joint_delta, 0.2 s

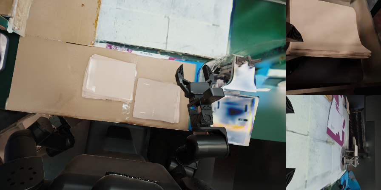R joints 2 -8 -9 -156 -19 78 4, 472 -216 196, 93 18 -31, 19 -98 -2, 94. L joints -23 32 -135 -68 160 -49 31, -11 425 -402, -7 50 -86, 64 -65 -42, 27. Camera 292 49 808, 3 -15 -99, 18 -97 15

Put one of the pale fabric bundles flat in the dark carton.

L455619535371450567466512
